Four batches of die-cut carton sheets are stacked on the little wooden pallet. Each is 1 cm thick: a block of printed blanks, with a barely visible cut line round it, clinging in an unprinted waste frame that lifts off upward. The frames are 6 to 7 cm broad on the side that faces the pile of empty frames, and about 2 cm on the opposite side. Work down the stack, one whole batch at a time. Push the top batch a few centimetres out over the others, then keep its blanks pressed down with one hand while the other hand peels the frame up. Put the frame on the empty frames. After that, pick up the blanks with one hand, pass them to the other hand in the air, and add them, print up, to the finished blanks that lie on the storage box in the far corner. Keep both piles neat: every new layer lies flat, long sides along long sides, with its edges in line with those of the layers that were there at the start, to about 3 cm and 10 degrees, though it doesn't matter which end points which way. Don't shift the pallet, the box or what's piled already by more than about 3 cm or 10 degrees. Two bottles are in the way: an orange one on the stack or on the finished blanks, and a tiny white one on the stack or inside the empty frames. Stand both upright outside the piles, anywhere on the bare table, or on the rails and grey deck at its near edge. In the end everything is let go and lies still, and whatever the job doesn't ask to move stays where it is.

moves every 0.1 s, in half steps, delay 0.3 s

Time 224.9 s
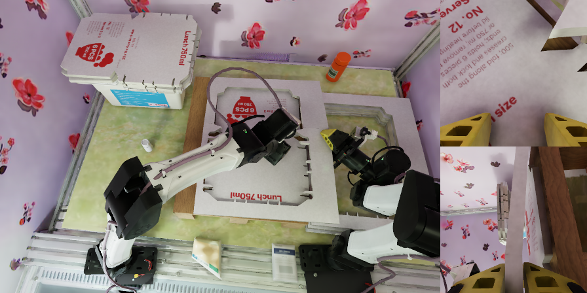C564 R568662343432503574498600495009 L538670336540582541571500430039

R505460508516496496491 L493504493494502505500
R503460508517496494491 L495502492
R500468504515496494491 L495504492
R498478500512498495491 L495504494
R498490498506498497491 L495502494
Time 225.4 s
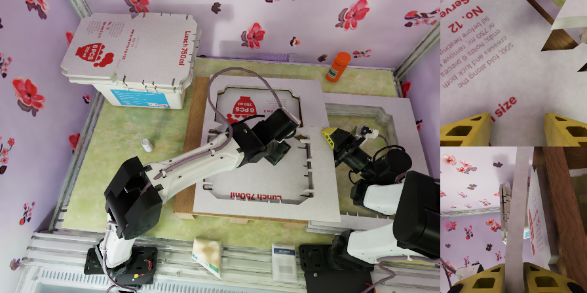C564 R568660344432501573497600495009 L538670336540582541571501430039

R500498498 L495502494
L495504494
R504504502 L495502494
R504504504 L495502494
R504504504 L495502494
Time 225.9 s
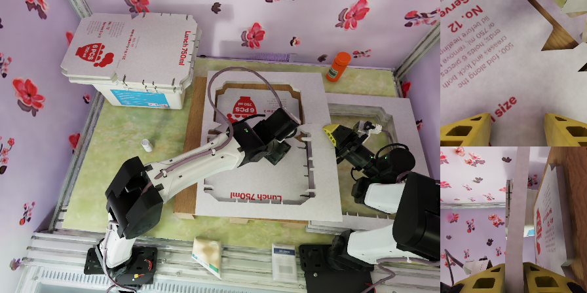C564 R568656344430498572499600502009 L538670336539583541571501430039

R504504504 L495504494
R504504502 L495504494
R502504502 L495502494
R502504502 L496502496
R502504502 L496504496
R502504502 L496502496
R504504504 L490474497502500498500
R508504503 L482444498506500495500
R508504503 L480434498508500495500
R517504504 L474408499511500491500
R523506504 L479378510518498482500
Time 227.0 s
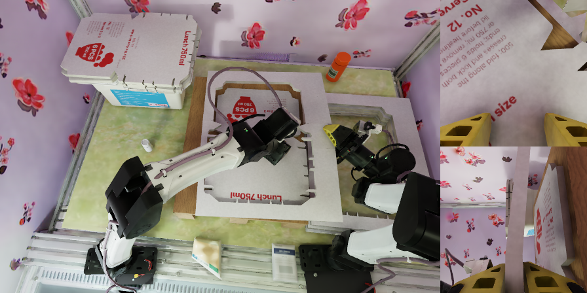C564 R568656344430498572499600502009 L538670336539583540571500430039

R523506504 L488368521522498478500
R530510503496500502491 L489346533529496469500
R518510500 L504352540533496466500
R508510497 L517358542534496464500
R516510498496494500491 L510348541538496462500
